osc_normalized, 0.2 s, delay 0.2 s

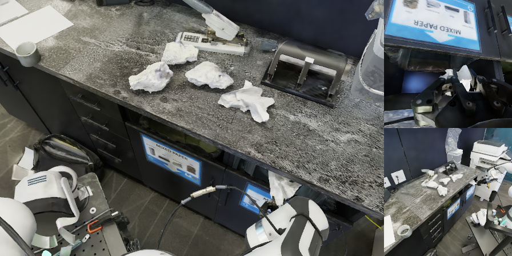R 679 -61 -97, 51 64 -58, -78 62 0, 29. Camera 284 -221 757, 27 51 -81, 88 -47 0

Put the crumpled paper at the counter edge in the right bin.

[0.097, 0.079, -0.026, 0.016, -0.023, -0.016, 0.99]
